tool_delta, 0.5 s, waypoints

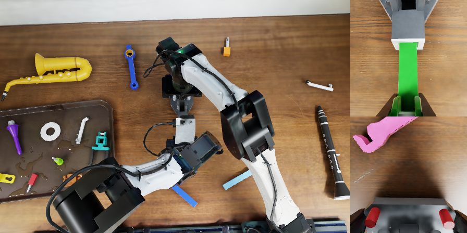R 20 868 415, 2 100 8, 100 -2 3, 77. L 26 859 257, -1 77 64, 100 -1 3, 18. Camera 890, 0 93 36, 100 0 0

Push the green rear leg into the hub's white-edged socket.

R481492505502493498487 L505492507505510500487
